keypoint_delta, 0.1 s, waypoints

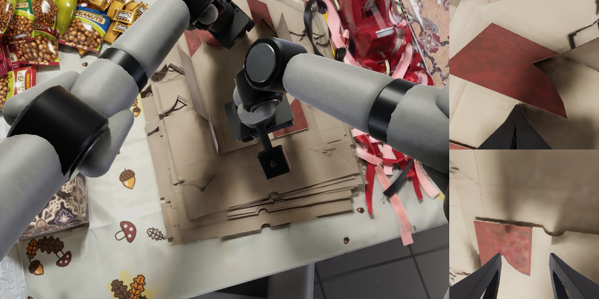R 12 714 212, 24 97 7, -93 25 -26, 45. L -41 737 407, 36 92 15, 62 -12 -77, 0. Camera 760, -10 97 22, 100 10 0

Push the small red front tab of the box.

R505510501494502498502499501 L497505498499501496499501496
